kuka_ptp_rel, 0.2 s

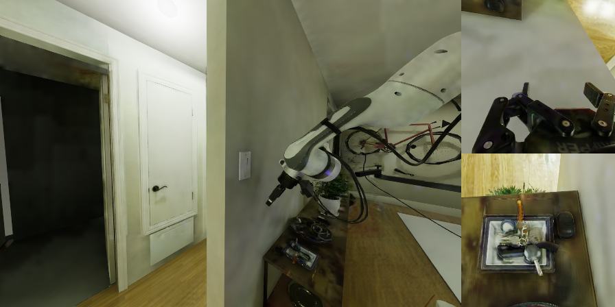R joints 0 8 -7 -129 39 165 -51, 639 -96 379, 52 8 -85, -14 99 0, 88. Camera 364 477 643, 69 -72 -6, -73 -69 1

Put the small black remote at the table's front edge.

PTP_REL {A1 -1.27, A2 3.19, A3 0.39, A4 1.53, A5 3.08, A6 0.42, A7 -3.63}
GRIP(87.2)
